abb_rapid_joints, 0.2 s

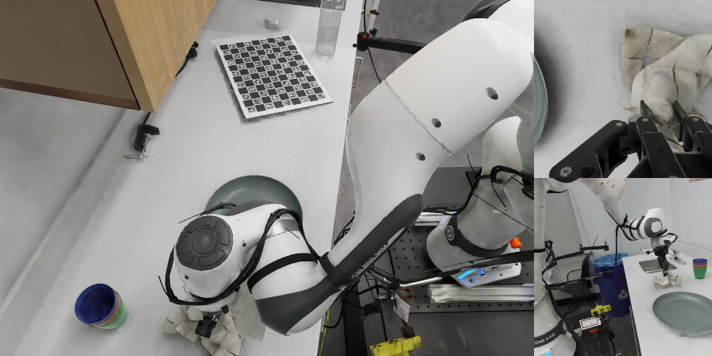R joints 5 19 12 -118 -10 140 40, 586 162 89, 7 -2 -100, 29 96 0, 23. Camera 489 347 827, -1 -56 -83, -100 2 0
MoveAbsJ [4.7,18.9,11.6,-117.9,-10.3,139.6,40.1], vmax, fine, tool0;
g_MoveTo 22.8;

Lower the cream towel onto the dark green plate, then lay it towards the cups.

MoveAbsJ [4.9,20.6,11.6,-117.1,-10.8,140.5,40.5], vmax, fine, tool0;
g_MoveTo 0.4;
